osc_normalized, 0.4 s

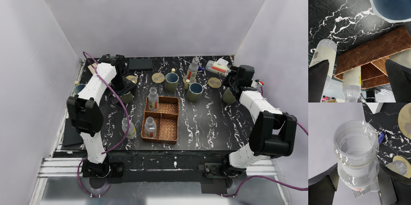R 489 -361 185, 84 -27 -47, -44 19 -88, 59. L 332 199 144, -2 0 -100, 76 -65 -2, 90. Camera -98 44 853, 50 1 -86, 1 -100 -1

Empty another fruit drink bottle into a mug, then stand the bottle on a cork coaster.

[0.067, -0.005, 0.026, -0.402, 0.189, 0.041, 0.60, 0.000, 0.000, 0.000, 0.000, 0.000, 0.000, -1.00]
